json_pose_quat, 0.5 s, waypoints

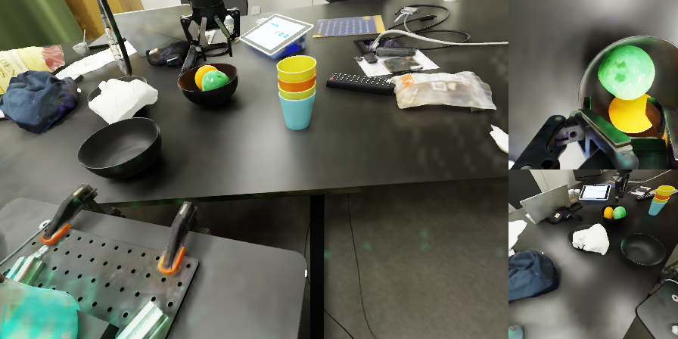R 648 37 120, -2 4 -100, -50 86 5, 61. Camera 47 -296 361, 64 31 -71, 31 -94 -14
{"arm": {"position": [0.648, 0.037, 0.120], "rotation": [0.002, 0.260, -0.965, -0.024], "gripper": 0.061}}

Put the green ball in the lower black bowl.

{"arm": {"position": [0.617, 0.056, 0.121], "rotation": [0.001, 0.308, -0.951, 0.000], "gripper": 0.085}}
